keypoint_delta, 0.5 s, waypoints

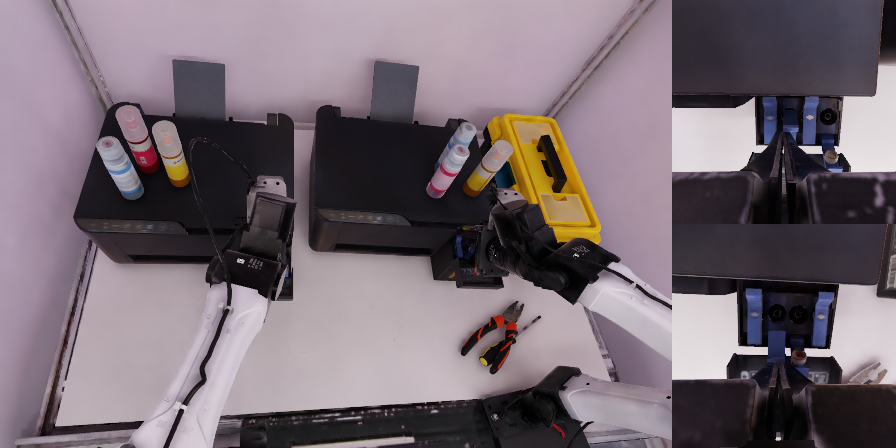R 387 681 335, -1 80 60, 100 -3 5, 0. L -37 662 312, -6 74 67, 100 1 8, 0. Camera 821, 13 86 50, 99 -15 0

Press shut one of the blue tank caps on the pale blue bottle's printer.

R498493521496486516496487516 L502499511506501498506502499
